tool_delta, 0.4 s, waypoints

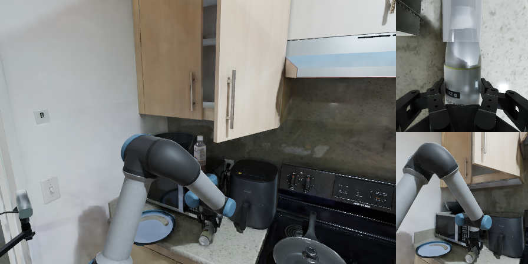R 60 764 1012, 1 100 4, 93 0 -35, 51. Camera 806, 0 23 97, 100 0 0

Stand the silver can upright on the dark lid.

R487489458499555501460
